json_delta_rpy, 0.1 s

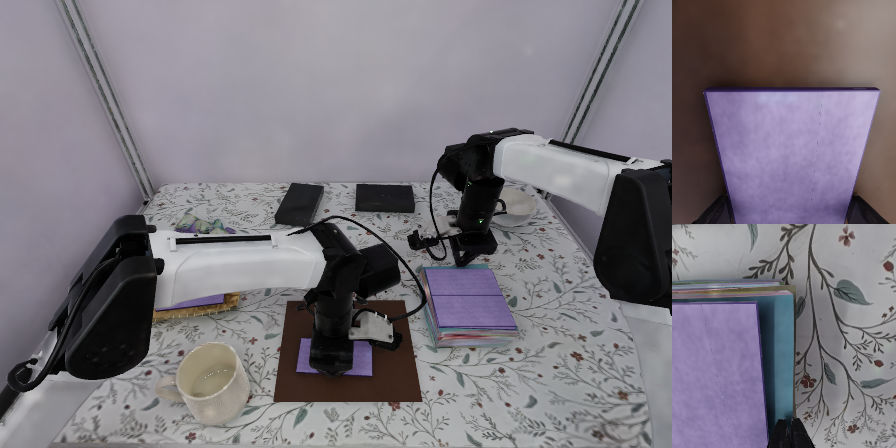R 408 -243 77, -1 0 -100, 100 3 -1, 0. L 239 4 15, 0 2 -100, -100 2 0, 64. Camera -81 -20 578, 77 4 -64, 4 -100 -1

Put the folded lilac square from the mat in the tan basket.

{"left": {"position": {"x": 1.0, "y": 6.8, "z": 3.9}, "rotation": {"roll": 0.3, "pitch": 0.2, "yaw": 0.2}, "grip": 0.72}}
